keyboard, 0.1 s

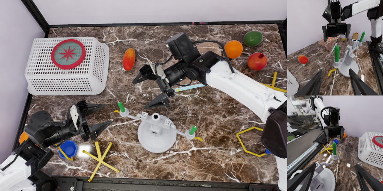R -52 634 292, -88 29 -39, -38 6 92, 95. L -173 663 236, 89 16 43, 44 -5 -90, 62. Camera 850, -7 91 41, 100 7 0

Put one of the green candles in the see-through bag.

R> a2
